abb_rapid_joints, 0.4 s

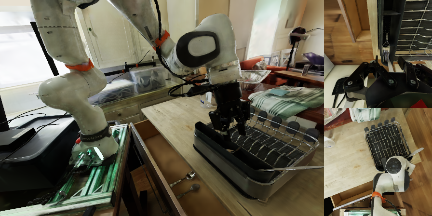R joints -26 4 6 -133 -31 146 78, 515 -232 216, 9 -33 -94, 96 28 0, 58. Camera 282 -537 497, 6 90 -44, 99 -11 -11
MoveAbsJ [-26.0,4.3,5.6,-132.7,-31.0,146.1,77.8], vmax, fine, tool0;
g_MoveTo 58.2;

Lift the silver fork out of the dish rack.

MoveAbsJ [-25.9,4.2,5.3,-132.9,-31.1,146.5,77.7], vmax, fine, tool0;
g_MoveTo 58.6;
